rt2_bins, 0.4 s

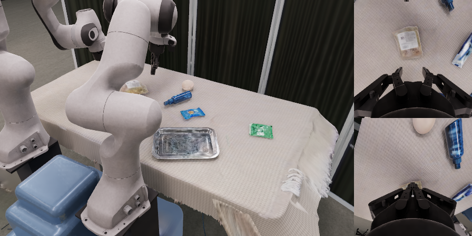R 621 88 106, -13 14 -98, -74 -67 0, 1. L 462 236 101, 14 -13 -98, -74 -67 -2, 59. Camera -423 -709 747, 69 43 -58, 53 -85 0

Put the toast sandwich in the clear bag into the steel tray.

0 126 132 118 128 128 132 254 132 125 118 127 128 131 78
